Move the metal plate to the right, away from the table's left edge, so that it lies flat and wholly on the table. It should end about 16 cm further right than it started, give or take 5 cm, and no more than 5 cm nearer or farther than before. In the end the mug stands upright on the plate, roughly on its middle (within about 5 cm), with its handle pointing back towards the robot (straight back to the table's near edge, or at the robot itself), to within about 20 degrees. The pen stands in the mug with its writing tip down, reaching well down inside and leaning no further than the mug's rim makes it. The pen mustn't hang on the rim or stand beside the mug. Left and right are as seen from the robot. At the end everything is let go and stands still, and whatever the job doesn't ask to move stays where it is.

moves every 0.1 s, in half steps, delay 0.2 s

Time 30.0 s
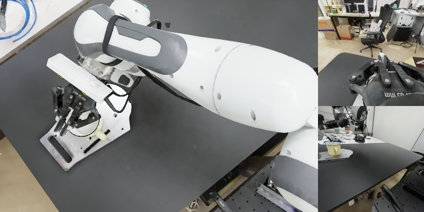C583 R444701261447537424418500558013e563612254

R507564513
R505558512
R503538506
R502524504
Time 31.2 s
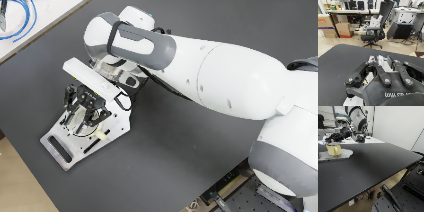C583 R446718264446537424418500558035e560621258

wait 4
R509482513
R518464526
R527440536500500502509
R529434537498500502509
R525426530498498500536
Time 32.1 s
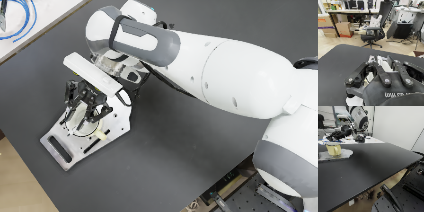C583 R449711269446538425419500558036e563617258

R522420526500498500528
R517430518500500500540
R513448511500500500532
R508482505500500500522
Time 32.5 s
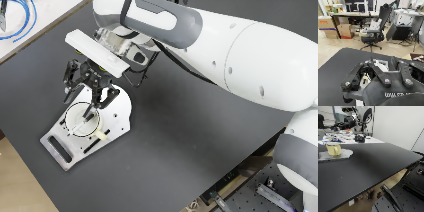C583 R453695275446538424418500558066e568610258

R502496502500500500513
hold
hold
hold
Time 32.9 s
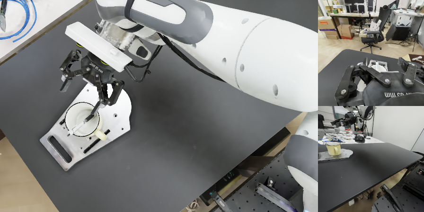C583 R454692275446538424418500558088e569607257

hold
hold
hold
hold
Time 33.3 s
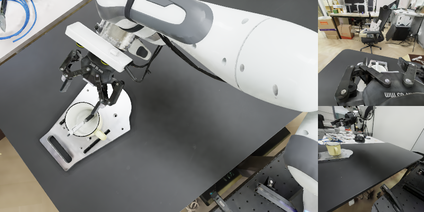C583 R454692275446538424418500558088e569607257

hold
hold
hold
hold
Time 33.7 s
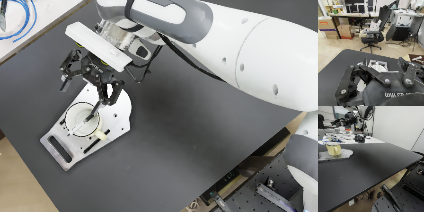C583 R454692275446538424418500558088e569607258

hold
hold
hold
hold
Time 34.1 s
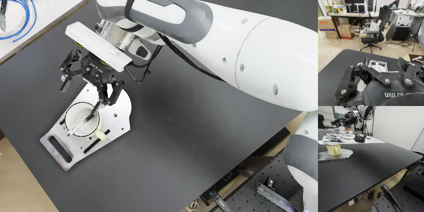C583 R454692275446538424418500558088e569607258

done
